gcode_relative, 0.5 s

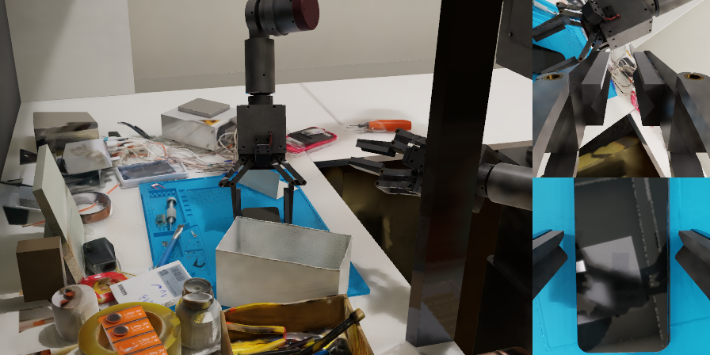R 480 -55 15, 8 38 -92, 98 -18 1, 73. L 351 55 173, 45 -88 -14, -48 -38 79, 17. Camera 717 917 561, -22 -88 -42, -97 24 0

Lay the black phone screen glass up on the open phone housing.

T1 G91 G1 X2.5 Y1.5 Z78.0 A0.1 B-0.2 C0.0 S72.3
T2 G91 G1 X0.0 Y0.0 Z0.0 A0.0 B0.0 C0.0 S17.7
